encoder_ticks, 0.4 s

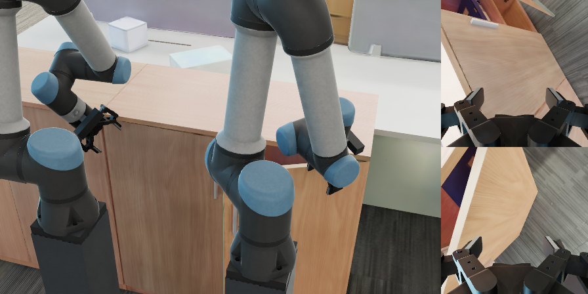R joints -228 -83 155 -169 -73 -3, 351 -334 413, 29 11 -95, -65 -70 -28, 85. L joints -178 -76 131 6 -250 -58, 349 313 431, 47 -33 -82, -67 47 -58, 85. Camera -902 -421 1336, 80 24 -55, 29 -96 0
-545,1105,3817,121,1216,2015,85,27,1179,3543,2114,-793,1390,85

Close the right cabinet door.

-549,1082,3816,148,1218,2010,85,27,1179,3543,2114,-792,1390,85
